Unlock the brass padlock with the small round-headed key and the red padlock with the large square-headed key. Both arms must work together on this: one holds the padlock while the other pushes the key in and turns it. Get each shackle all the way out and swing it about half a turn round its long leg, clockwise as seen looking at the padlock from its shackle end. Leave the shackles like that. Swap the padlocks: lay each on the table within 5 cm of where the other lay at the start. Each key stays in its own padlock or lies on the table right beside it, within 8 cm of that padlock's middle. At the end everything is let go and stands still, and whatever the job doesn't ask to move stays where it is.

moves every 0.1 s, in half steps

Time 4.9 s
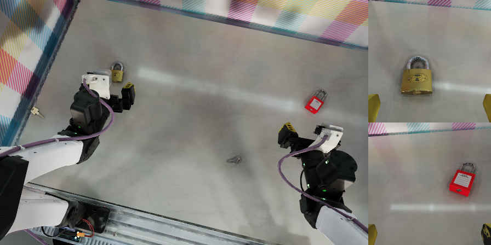C575 R590667293513543589598507482093 L446670329512545589599497489093

R493500498497492495460 L499500504492500502483
R486498495494484491460 L498500507484500502483
R477496491490472484467 L498496515472500503491
R468488489488462478486 L500482525467500502500
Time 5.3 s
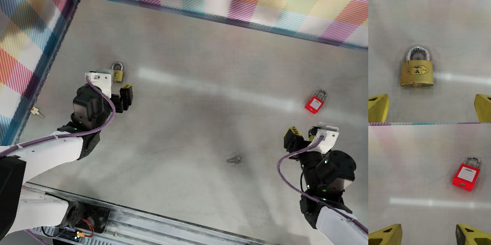C575 R588669292509547588599503488044 L446672330510554584599498489077

R463478491489454474493 L497478528462498503500
R463476493487452472500 L492490518453498503500
R464476495487450472500 L490502509448498505500
R462474495487448472500 L488514503441498504500
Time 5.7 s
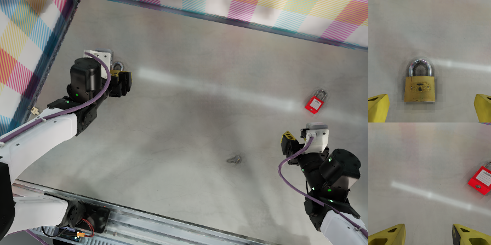C575 R583668290498553585599492507040 L446667336509564576599498490076

R461478491487446472500 L489528497437500505500
R460480487485446473500 L490536492435500506500
R460482487485446473500 L489534488435498506500
R459480485485446473500 L489528488437498505500
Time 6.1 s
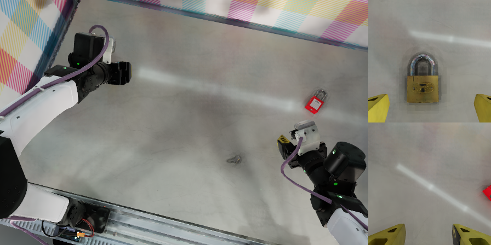C575 R578668288487562577593481531040 L445668341506582557600499491076

R457482484485446473500 L487524489437498505500
R454482482485446473500 L486524485437498505500
R452482481485444475500 L485524483437498505500
R452484479485444475500 L486524477437498505500
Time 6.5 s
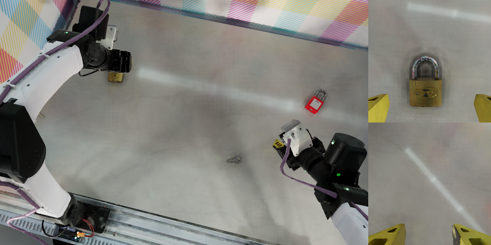C575 R573667286479572566578471556040 L444670346503594534600500492076

R455488478484446475500 L486520470444500506500
R453494477482446476500 L486516467448500505500
R457498476480446476500 L488512460460500504500
R460504473477448475500 L488510462469500501500
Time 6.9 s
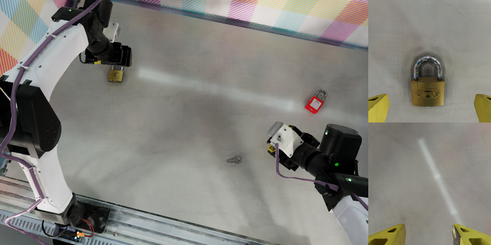C575 R566665284473579555557467576040 L444672347500598518600501493076

R464508472477450473500 L490508461478500501500
R466508471477450473500 L493506473484500500500
R470510470476452471500 L493504481487500499500
R472510470476452471500 L494504485489500499500
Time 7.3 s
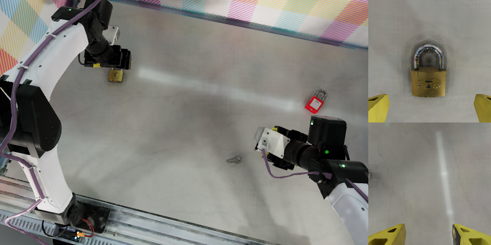C575 R560666282471587540532469590040 L443672344500599513600501493076

R474512469476454469500 L495504487490500500500
R476512469476454469500 L498504490494502500500
R478512468476454469500 L500502494
R480512468476454469500 L501500496
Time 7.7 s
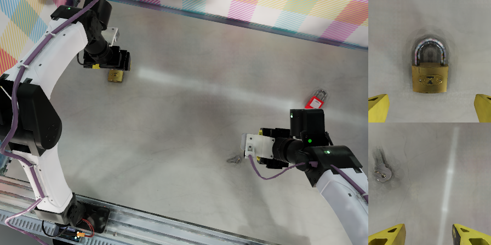C575 R555668280476593528509473596040 L443672343500600510600500493076

R480512468474454469500
R482510467474456471500
R490508469478466477500
R497504470480472478500
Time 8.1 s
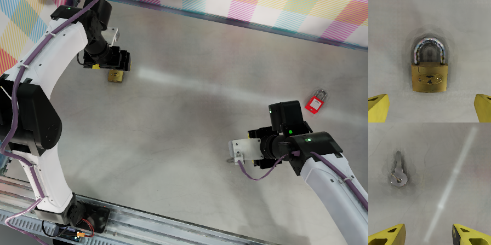C575 R550670278483597516483482597040 L443672343501600509600500492076

R499504471483476480500
R496504474483474480500
R496502476484478483500
R496502476482478484500
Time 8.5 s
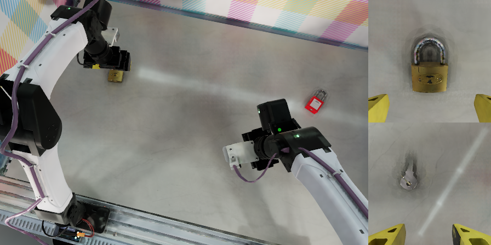C575 R548671276489599510471487595040 L443672343501600509600500492076

R496502476481478482500
R499502478484482485500
R503500479487488489500
R509498479487492491500
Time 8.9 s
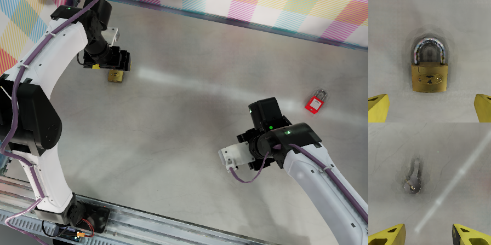C575 R546671276492599507464491593040 L443672343501600509600500492076

R510496481488494493500
R508496484488496495500
R506496484490496494500
R506498484491498496500
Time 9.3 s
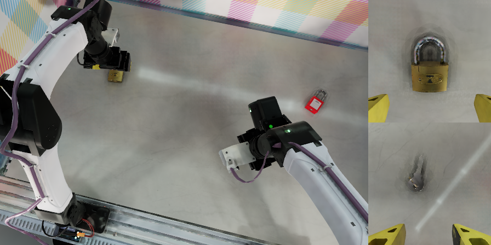C575 R547671275494600505463493593040 L443673342501600509600500492076

R505500486493498496500
R502500491495500497500
R501500496
hold
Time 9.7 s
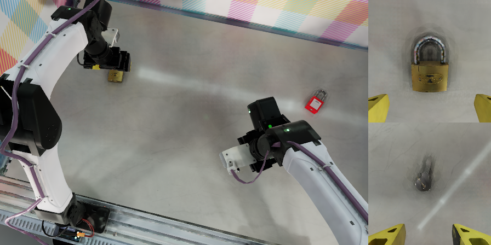C575 R547671273496600502462497592040 L443673342501600509600500492076

hold
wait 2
R493510496500508502500 L498518500
R485522489500514502500 L496540501500502500500
R477536483500522502500 L497550503
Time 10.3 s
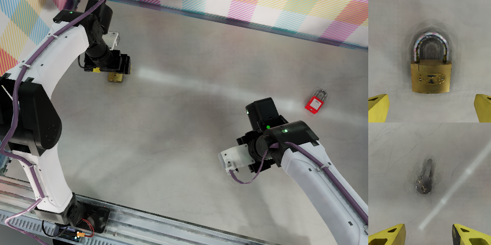C575 R546672272496600501464497593040 L442676341500600507600500492076

R475546482500526502500 L500546510
R481536490503524503500 L501534514
R487532499505520503500 L503534514
R491534504505518503500 L503534512
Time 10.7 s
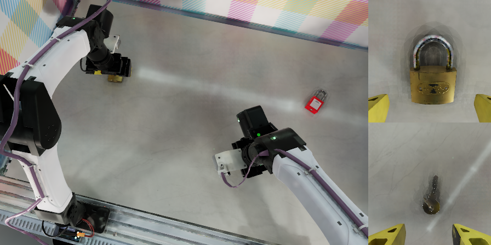C575 R544676270496600501472498596040 L442680342500600509600500492076

R492534502505514503500 L502534508
R494532501502510501500 L501538506
R497530503502506501500 L501540504
R499530502502506501500 L501542504
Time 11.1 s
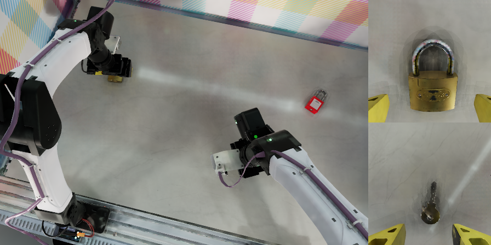C575 R543679270496600501475498597040 L442681342501599510600500492076

R500532502 L501538504
R500532500 L500532502
R499530502 L500528502
R500524502 L500526502
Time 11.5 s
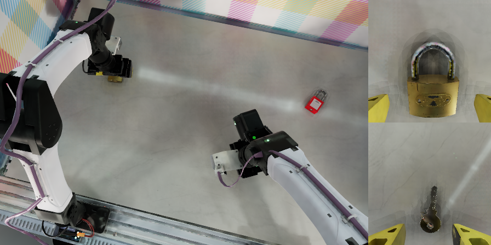C575 R543682270496600501475498597040 L442682342501599511600500492076

R500520500 L502526500
R500516500 L502526500
R501516498 L500522500
R501516498 L500514500
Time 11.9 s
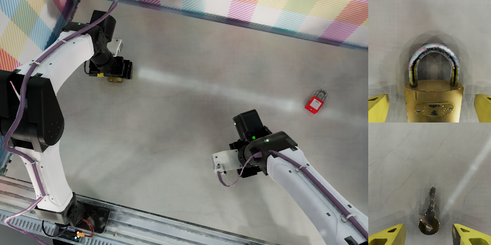C575 R543682270496600502475497597040 L442685342500600509600500492076

R501516498 L502504501
R500512500
R499506502
hold
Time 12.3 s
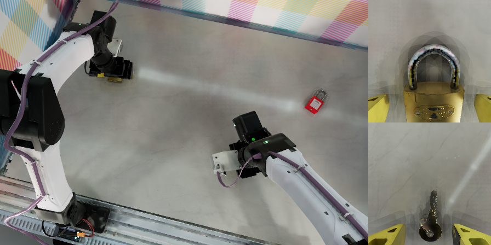C575 R543684270495600502477497597040 L442686342500600509600500492076

hold
hold
hold
hold
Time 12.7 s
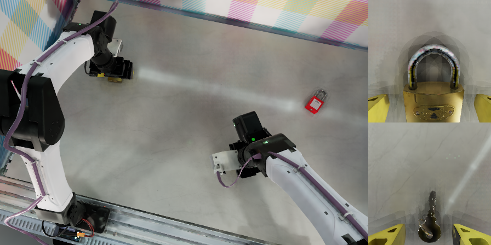C575 R543684270495600503477496597040 L442686342501600509600500492076

R501500498500500500460 L500498500500500500460
R501500498500500500460 L500498500500500500460
R500500500500500500482 L500500500500500500460
R500498500500500500482 L500500500500500502460
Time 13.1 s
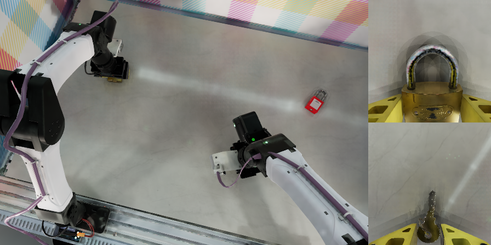C575 R543684270495600503477496597018 L442686342501600509600500492047

R500498500500500500482 L500500500500500502460
L500500500500500502460
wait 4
R500474500 L500474500
R500448498 L500450498
R492434494494506510490 L515428486501502489490
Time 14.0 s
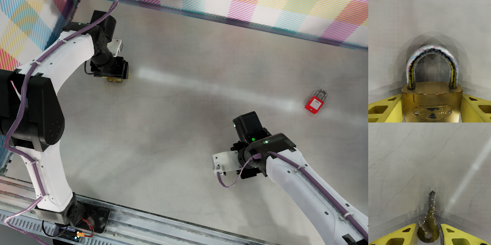C575 R543683269496600501477498597018 L442685342501600508600500492047

R486424495492512518490 L533410473501502479490
R480424493491516523490 L542402463502504473490
R476432485488520528490 L553386456504504466490
R472436480485522532490 L563384445505506462490
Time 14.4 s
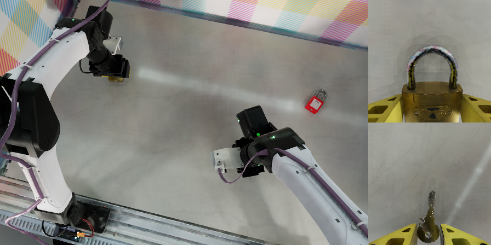C575 R541677269491600498482500598018 L445679340509599507599492491047

R472436480486524534490 L567396436502506458490
R469434483486524536490 L571402431500508457490
R468430485486524536490 L574404432499506455490
R466430486488524536490 L572404435502506456490
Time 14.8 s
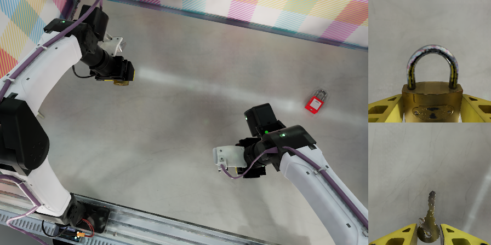C575 R539672266479597492493506600018 L453669332525597506596476488047

R466430486487524538490 L574400434501506454490
R465428484487524538490 L576398432501506452490
R466428486487524538490 L574400434501506452490
R464426488489524538490 L576400432501506452490
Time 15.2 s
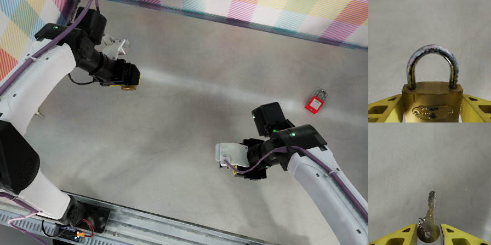C575 R536667264466593488503513599018 L461660324541591505590460486047

R464426486487526540490 L576398432500506451490
R464424488489524540490 L576398434500506451490
R466424488487524540490 L574396434500506451490
R466424486487524540490 L574394434502506448490
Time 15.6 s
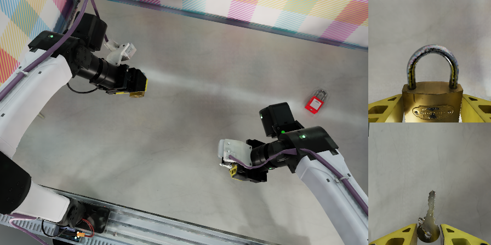C575 R533661262451586488514522597018 L471651314558582501581443485047

R466426486487524538490 L575394436503506448490
R465426484487524538490 L576392440505506447490
R467428482485524541490 L576388442507506445490
R468432479485524539490 L575388444507508445490
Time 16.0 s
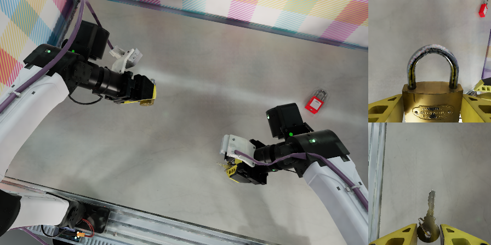C575 R529654262439579489521529593018 L479643305571571499570430486047

R469434477483524539490 L574386442507508445490
R468434477483524539490 L575384444506508443490
R469434483485524541490 L572384443506508443490
R470434487486524543490 L570380443508510442490
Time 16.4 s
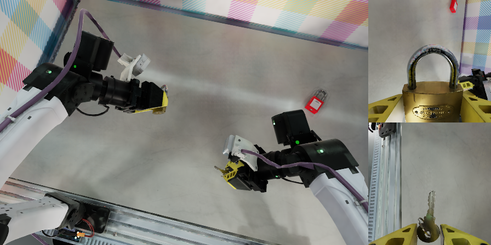C575 R526649258429570490528541587018 L488635297582557498557419488047

R469432491488526542490 L570376443510510442490
R469432493490524542490 L566376442510512442490
R469430493492524541490 L566374440510512442490
R470428495492524543490 L564370441512512441490
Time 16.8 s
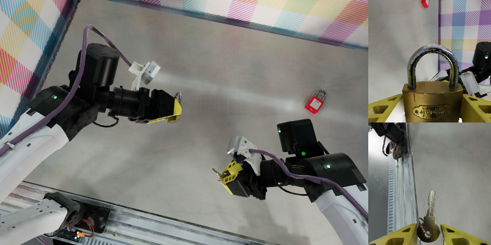C575 R523644255420559494533552579018 L498627290591542496541409489047

R470430497494522543490 L562368441514512441490
R468428498494522543490 L559362440516512440490
R468424498494522543490 L555358441516510438490
R470426497496520540490 L550360442518510440490
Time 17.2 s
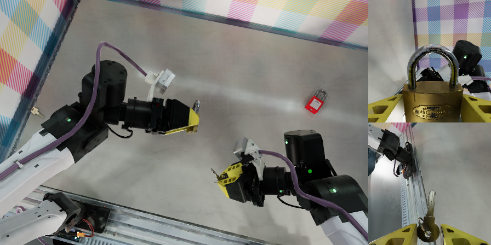C575 R521640254413548503537562569018 L507619282597524492524403491047

R466418494495520545490 L542362446519508444490
R463412493492522549490 L537362452521504443490
R463406491490526552490 L520378466521500453490
R464398495493526553490 L505398478519498462490
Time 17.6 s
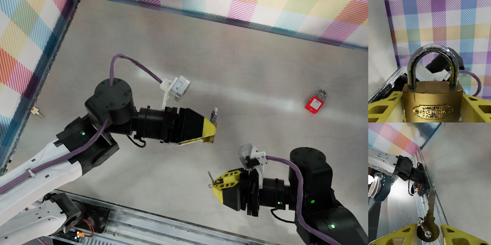C575 R517634251407534513535575557018 L515611275599510488509401491047

R464392497495528553490 L491412490519498470490
R467390500494530551490 L489424490520498474490
R472390503494534549490 L489430488519498477490
R477390506496538548490 L489430488519498477490
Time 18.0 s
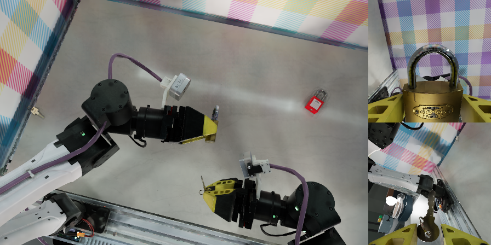C575 R511626247404518523526586543018 L515608276599507490506401490047

R481392505496542550490 L489436488519500479490
R483394506494544551490 L491448490516500482490
R488396509494546551490 L497468495512500489490
R494394516494548551490 L500486498507500494490
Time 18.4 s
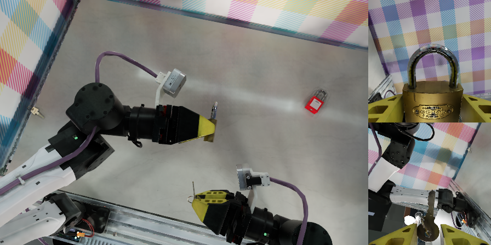C575 R505619244406506534518593533018 L513601274600500490498401483047

R507404535498542544490
R519412551503536536490
R525420558507530529490
R520422540513520526490 L502504500
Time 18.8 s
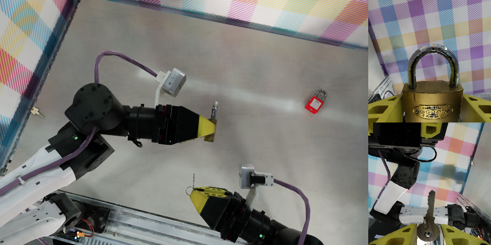C575 R504616249412501548513597521018 L513600274599499490497402482047

R517416529518512522490 L502504500
R516412525522508521490 L502504501
R516406523524506521490 L500504502
R511408518525502518490 L500504502
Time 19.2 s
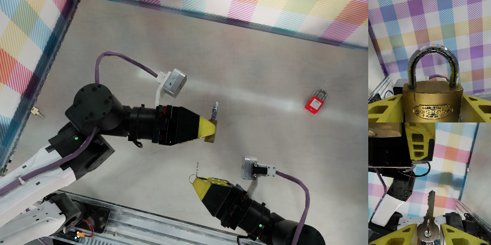C575 R506616254415501553513597518018 L513600274599499490497402482047

R508410515525500518490 L500504502
R507410511525498518490 L500504502
R505414505525496518490 L500504502
R503414497525496517490 L500504502
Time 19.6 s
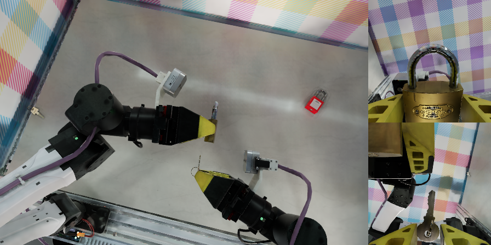C575 R507615257416501555512598517018 L513600274600499490497402482047

R502414493527494516490 L500504502
R502414491527496516490
R502418493527496516490
R502418493525496517490
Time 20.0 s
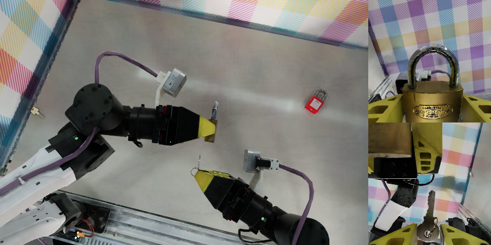C575 R507613257416498554510597520018 L513600274600499490497402481047

R502428493524496515490 L500504502
R502448493517498510490
R503472495510498506490
R501486498505500503490
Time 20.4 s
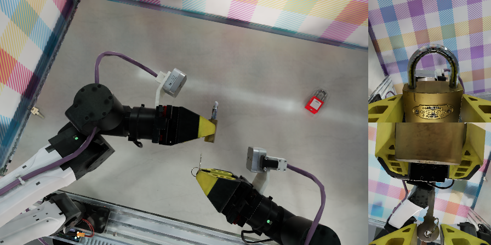C575 R507605256415490552505596527018 L513600274600499490497402481047

R501494498
hold
hold
hold
hold
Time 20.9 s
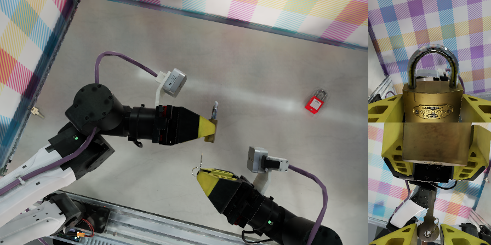C575 R507604256415488552504596529018 L513600274600499490497402481047

hold
hold
R500504502
R500504502
R500504502
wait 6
R505504505
R510504508500504500490
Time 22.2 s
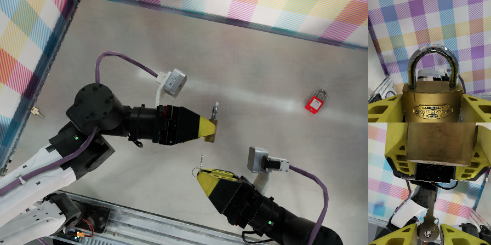C575 R507604256416488552504596529018 L514601274600499490497402482047

R513504511
R516502513500506500490
R513502511
R508502508
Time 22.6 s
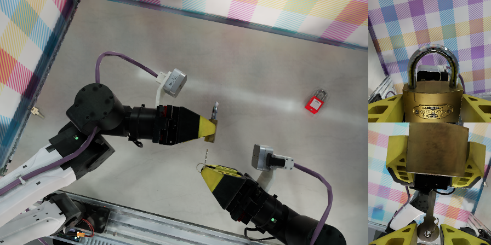C575 R509604258417488555505596529018 L514601274600499490497402482047

R504502509
R504500509
R502500510
R500500508
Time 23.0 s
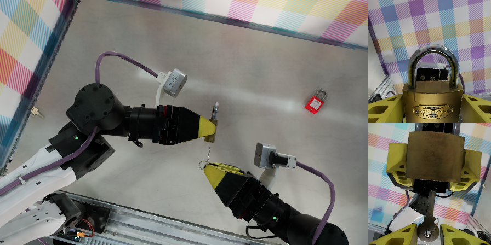C575 R510604259418488556506596528018 L514601274600499490497402482047

R497500505
R497498503
R497496503
R497496503
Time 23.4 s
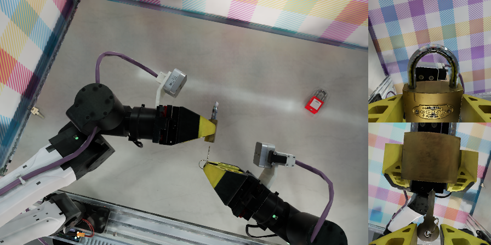C575 R510605260418489555506596528018 L514601274600499490497402482047

R499494502
R500492500
R500492500
R500496500
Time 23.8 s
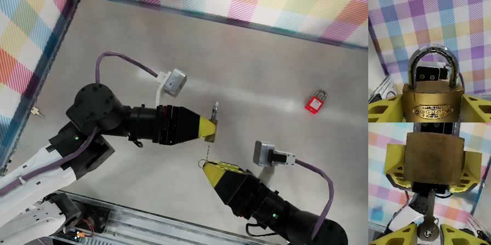C575 R510604260417488555505596529018 L514601274600499490497402482047

hold
hold
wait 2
R500500502499500502490
R499500502500500506490
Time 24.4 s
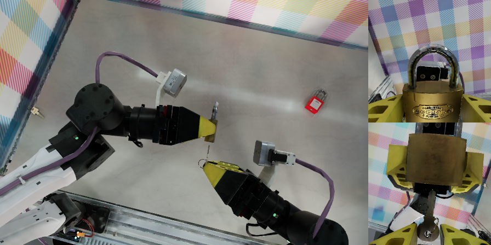C575 R510604260417487555504596529018 L514601274600499490497402482047

hold
hold
R500506500
R500510502
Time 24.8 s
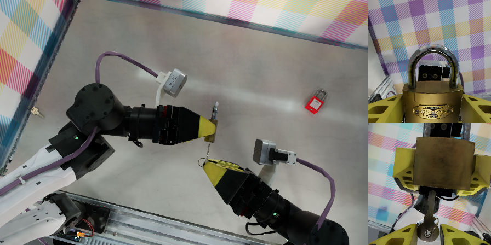C575 R509602260417484554502595530018 L514601274600499490497402482047

R501512504
R501514506
R501512506
R501512506
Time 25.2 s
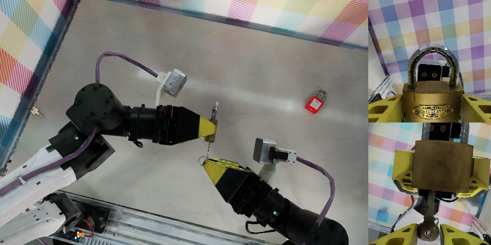C575 R510602261418484555502595530018 L514601274600499490497402482047

R501510504
R503510505
R503508505
R503508505
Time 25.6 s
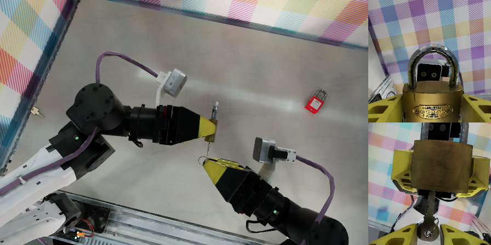C575 R510603261417484554501595530018 L514601274600499490497402482047

R503508503
R503508503
R503508505
R503508505
R503508505
R501508504
